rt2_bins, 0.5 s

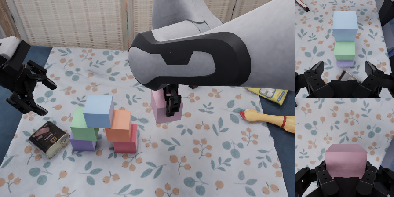R 416 -6 239, 0 0 -100, -96 -27 0, 65. L 419 320 219, 1 -60 -80, -100 -1 -1, 85. Camera -56 23 804, 65 3 -76, 6 -100 1

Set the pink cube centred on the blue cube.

0 129 180 145 129 129 114 181 128 128 128 128 128 128 0
